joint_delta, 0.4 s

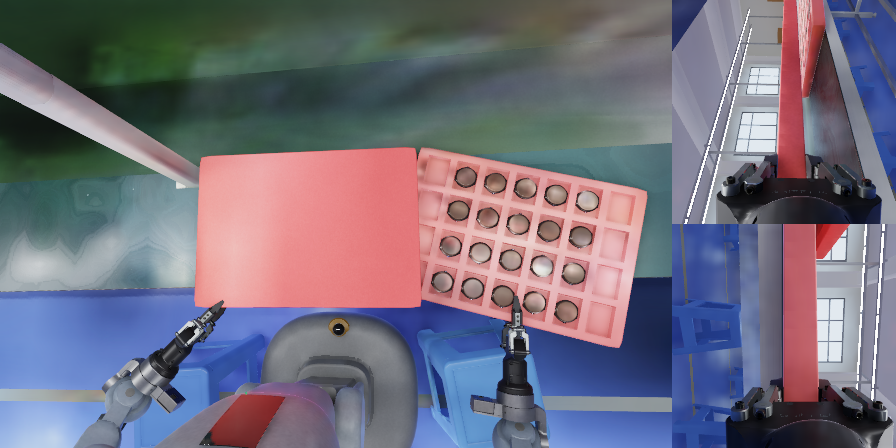R joints 62 -54 -143 90 -53 5 55, 258 -462 16, 100 -3 0, 0 1 100, 30. L joints 122 -50 -38 -112 79 -24 -45, 240 174 88, 72 -69 -1, -1 1 -100, 30. Camera 298 -200 1008, 13 13 -98, 2 -99 -13

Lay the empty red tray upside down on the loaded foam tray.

R500397435604448356468470 L499500500499500500495470
